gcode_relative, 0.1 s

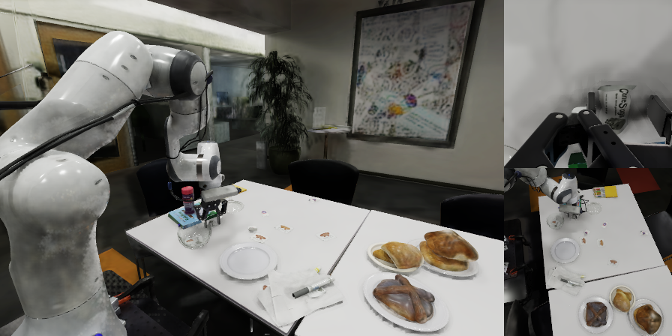R 563 217 9, -2 -1 -100, -90 44 2, 56. Camera -99 -463 534, 78 55 -29, 57 -82 -3

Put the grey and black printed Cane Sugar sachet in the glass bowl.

G91 G1 X0.9 Y-0.1 Z-1.2 A0.0 B0.0 C0.0 S55.7
